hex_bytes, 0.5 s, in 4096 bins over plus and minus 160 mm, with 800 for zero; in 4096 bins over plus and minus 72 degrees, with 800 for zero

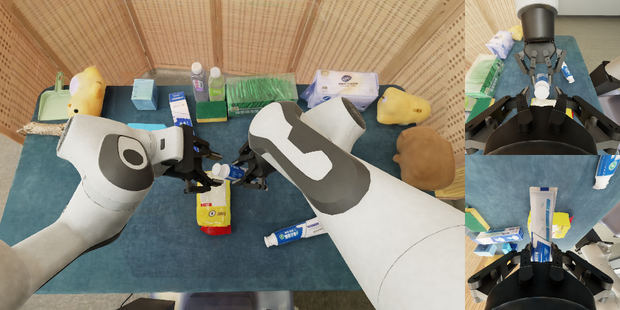R 19 654 197, -59 80 -9, 11 -4 -99, 38. L -35 612 193, 70 71 5, 6 0 -100, 55. Camera 831, 1 93 35, 100 -1 0

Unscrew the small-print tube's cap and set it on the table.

800800800800800800FFF8048077FC800800800D2A
